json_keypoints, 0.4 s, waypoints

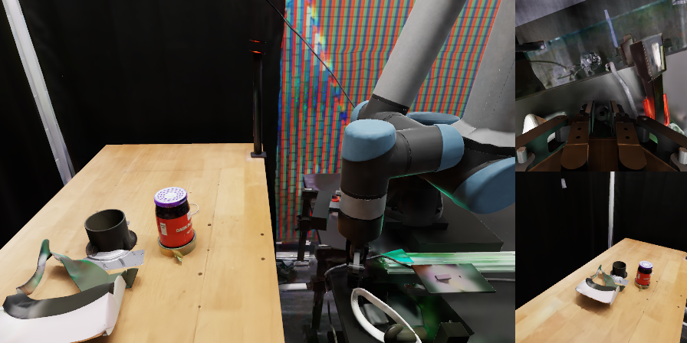R 160 190 8, -6 1 -100, -26 -97 0, 18. Camera 329 656 471, 3 -89 -46, -100 -4 0
{"arm": {"points": [167.3, 188.8, 127.9, 165.4, 208.9, 8.1, 155.5, 171.8, 8.1]}}

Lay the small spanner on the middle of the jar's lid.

{"arm": {"points": [174.5, 188.2, 196.1, 170.4, 199.7, 76.3, 165.2, 180.0, 76.3]}}
